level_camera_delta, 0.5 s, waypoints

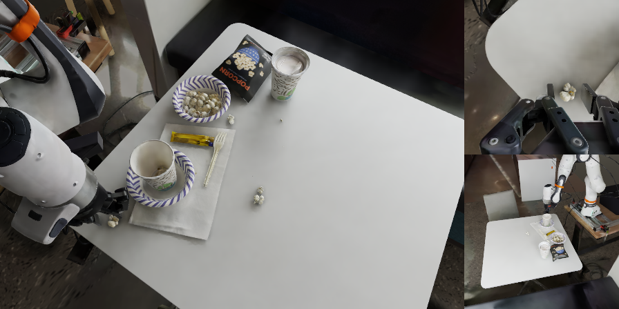R -260 628 172, 0 100 0, 94 0 34, 40. Camera 653, 1 89 46, 100 -1 0

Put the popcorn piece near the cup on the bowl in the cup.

R505508496499500500501
